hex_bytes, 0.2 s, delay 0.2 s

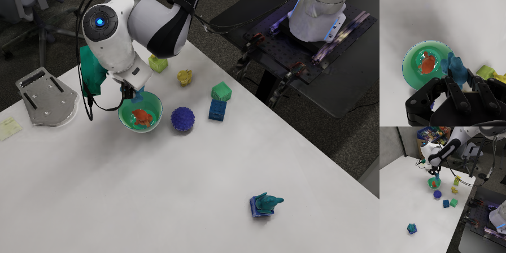R -191 665 472, -6 96 26, -12 -26 96, 33. Camera 826, -1 90 44, 100 1 0

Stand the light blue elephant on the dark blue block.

8018057F8800800800FFF
